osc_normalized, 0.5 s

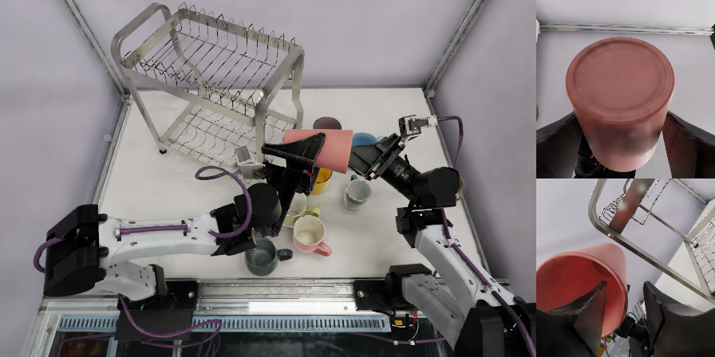R 245 -142 318, 60 76 27, 53 -12 -84, 39. L 230 -84 344, 92 -38 9, -6 8 99, 76. Camera -126 2 848, 50 2 -87, 0 -100 -2

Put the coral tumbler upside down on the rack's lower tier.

[0.019, -0.312, -0.117, -0.153, 0.056, -0.094, 0.12, -0.117, 0.247, -0.110, 0.175, -0.045, 0.028, 0.23]
